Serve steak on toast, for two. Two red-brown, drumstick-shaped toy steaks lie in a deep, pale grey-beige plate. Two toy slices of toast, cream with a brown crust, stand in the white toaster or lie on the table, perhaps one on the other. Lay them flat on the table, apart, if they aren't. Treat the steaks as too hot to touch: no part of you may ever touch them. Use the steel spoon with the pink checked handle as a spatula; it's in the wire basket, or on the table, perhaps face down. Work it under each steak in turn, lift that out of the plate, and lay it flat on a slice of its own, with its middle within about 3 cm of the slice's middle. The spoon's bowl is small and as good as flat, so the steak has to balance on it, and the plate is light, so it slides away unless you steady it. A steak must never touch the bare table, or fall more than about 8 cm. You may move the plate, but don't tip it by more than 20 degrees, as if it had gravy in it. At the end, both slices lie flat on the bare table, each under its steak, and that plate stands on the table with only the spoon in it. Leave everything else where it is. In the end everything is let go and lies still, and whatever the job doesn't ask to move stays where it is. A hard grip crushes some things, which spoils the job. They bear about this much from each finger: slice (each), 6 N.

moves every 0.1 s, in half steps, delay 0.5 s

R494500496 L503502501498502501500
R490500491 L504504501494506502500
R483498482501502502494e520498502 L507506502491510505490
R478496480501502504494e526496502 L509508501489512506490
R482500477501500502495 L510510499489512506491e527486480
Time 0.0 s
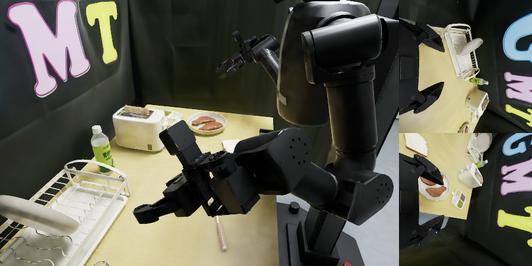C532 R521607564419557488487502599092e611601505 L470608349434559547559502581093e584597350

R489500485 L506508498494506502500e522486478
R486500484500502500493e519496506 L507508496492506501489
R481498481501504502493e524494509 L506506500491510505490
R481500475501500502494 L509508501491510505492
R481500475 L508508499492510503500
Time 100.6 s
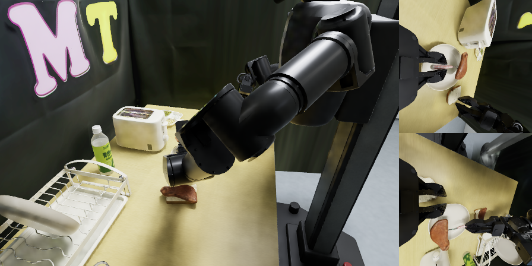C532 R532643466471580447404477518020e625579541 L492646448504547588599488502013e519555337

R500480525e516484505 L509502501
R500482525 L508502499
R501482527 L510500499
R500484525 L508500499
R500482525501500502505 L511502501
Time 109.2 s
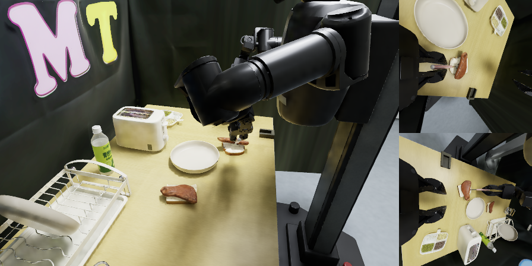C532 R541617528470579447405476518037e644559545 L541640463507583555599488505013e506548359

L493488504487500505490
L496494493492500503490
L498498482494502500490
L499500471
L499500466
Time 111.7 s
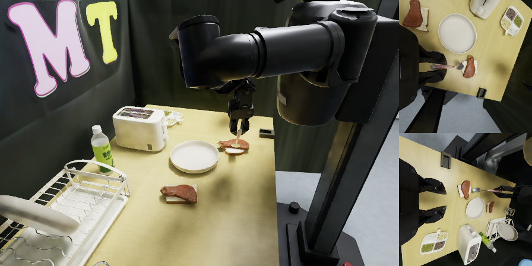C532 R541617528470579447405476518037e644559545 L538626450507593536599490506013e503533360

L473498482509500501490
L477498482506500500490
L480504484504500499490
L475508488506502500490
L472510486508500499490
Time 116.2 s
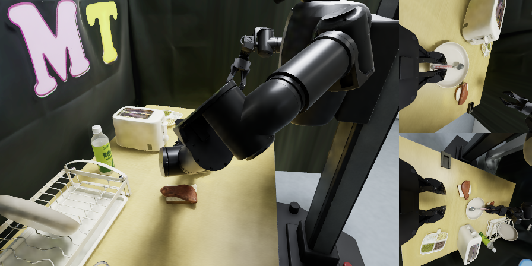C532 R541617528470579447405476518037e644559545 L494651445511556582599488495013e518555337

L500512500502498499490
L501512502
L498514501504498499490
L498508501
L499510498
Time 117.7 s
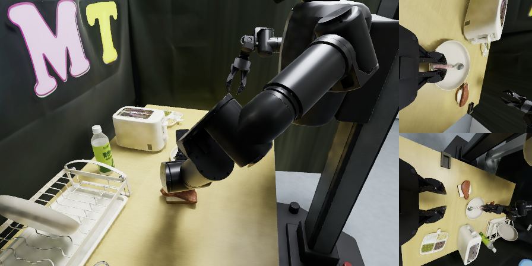C532 R541617528470579447405476518037e644559545 L494656446511551585599488494013e519561341

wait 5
L500500500500500500514
L500500500500500500507
L500500500502500499505
hold
hold
L501496504
L500492500500500500512
L499490498500500500512
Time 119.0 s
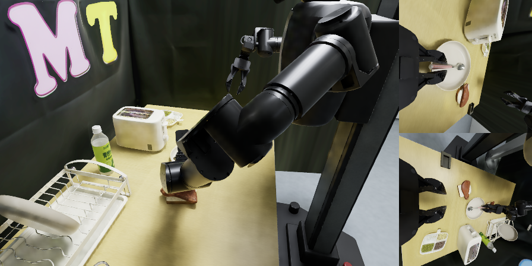C532 R541617528470579447405476518037e644559545 L494657445511551585599488494019e519561341

L494484489500500500513
L495478485500498500508
L496474482
L497482486
L497482486
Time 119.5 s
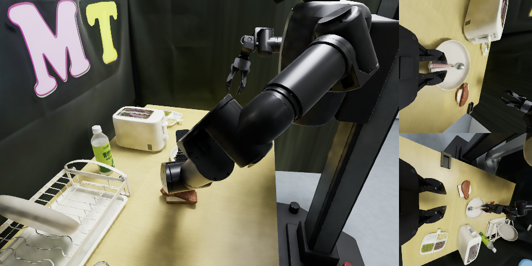C532 R541617528470579447405476518037e644559545 L494655446512550586599488494029e520560340

L499478485
L496474482
L496474482
L497478484
L497478486498500501509
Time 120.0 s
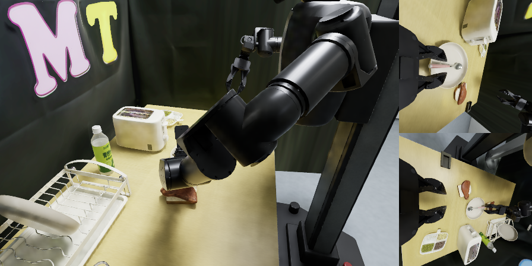C532 R541617528470579447405476518037e644559545 L494650444511550586599488494035e520557336

L498474488498500501509
L498472488500500500507
L498472488
L497474486
L496472489
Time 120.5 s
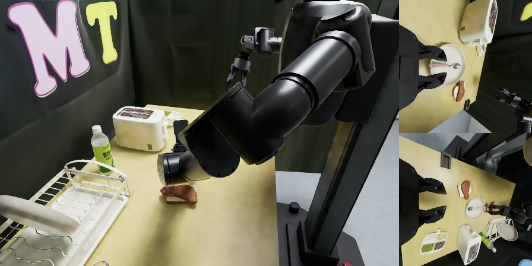C532 R541617528470579447405476518037e644559545 L494644441511551586599488494037e521553332

L497480491
L497480491500500500509
L499476490500500500509
L496472489500498500507
L496470489
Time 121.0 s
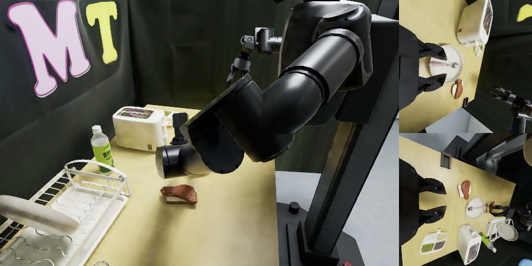C532 R541617528470579447405476518037e644559545 L493636439511551586599488494043e523548328

L494470489
L495470491
L496478493
L497478491
L497474491
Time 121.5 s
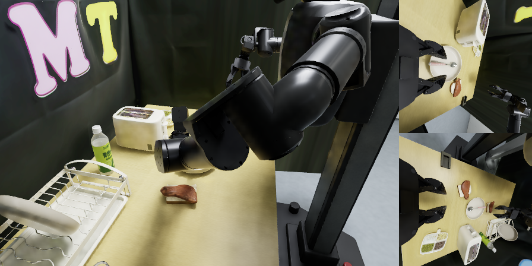C532 R541617528470579447405476518037e644559545 L493631437512551585599488494052e525545325

L495478491
L496488495
L499498496
hold
L497500497
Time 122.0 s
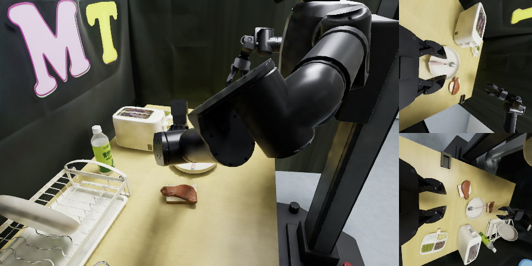C532 R541617528470579447405476518037e644559545 L493624435511551586599488494052e527542323

L497500497
L497500497
L497500497
hold
hold
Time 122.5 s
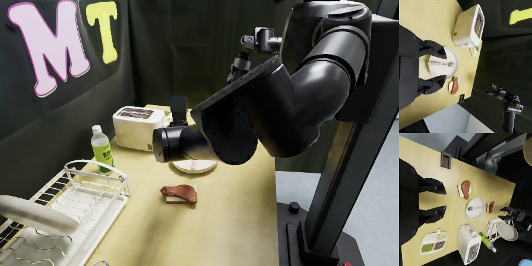C532 R541617528470579447405476518037e644559545 L493623435511550586599488494052e528541322

hold
hold
hold
hold
hold
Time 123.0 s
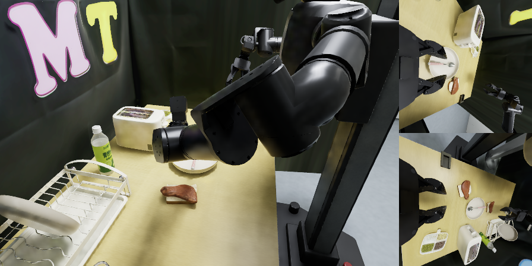C532 R541617528470579447405476518037e644559545 L493623435511550586599488494052e528541322

hold
hold
hold
hold
hold
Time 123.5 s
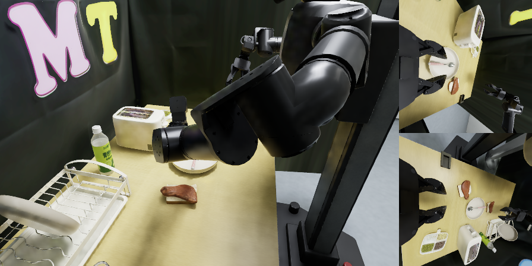C532 R541617528470579447405476518037e644559545 L493623435511551586599488494052e528541322

done
